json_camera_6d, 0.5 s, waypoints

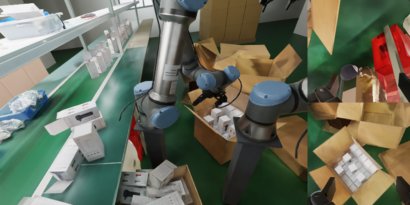R 569 -436 703, 24 38 89, 96 6 -29, 88. L 278 -5 952, -28 44 85, -72 49 -49, 87. Camera 1314, -13 -80 -59
{"right": {"position": [0.569, -0.436, 0.703], "rotation": [0.167, -0.921, 0.353, 0.956, 0.063, -0.287], "gripper": 0.088}, "left": {"position": [0.278, -0.005, 0.952], "rotation": [0.634, 0.752, -0.179, -0.722, 0.492, -0.487], "gripper": 0.087}}

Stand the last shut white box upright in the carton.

{"right": {"position": [0.569, -0.436, 0.703], "rotation": [0.167, -0.921, 0.353, 0.956, 0.063, -0.287], "gripper": 0.088}, "left": {"position": [0.223, -0.006, 0.932], "rotation": [0.633, 0.766, -0.112, -0.709, 0.516, -0.480], "gripper": 0.088}}
